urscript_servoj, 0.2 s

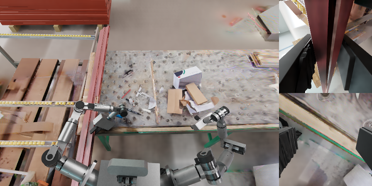R joints 126 -46 -66 -112 66 137 -1, 351 -454 117, 24 2 -97, 60 -79 13, 72. L joints -3 79 7 -74 -124 121 -102, 260 304 76, -49 71 -51, 4 -57 -82, 23. Camera -106 -36 1238, 53 1 -85, 5 -100 2
servoj([2.1966, -0.8024, -1.1524, -1.9617, 1.1504, 2.3986, -0.0257]) # right
rq_move(0) # right
servoj([-0.0505, 1.3859, 0.1239, -1.2865, -2.1609, 2.1172, -1.7869]) # left
rq_move(173) # left

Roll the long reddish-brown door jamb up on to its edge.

servoj([-0.0521, 1.3839, 0.1218, -1.2893, -2.1620, 2.1177, -1.7895]) # left
rq_move(255) # left
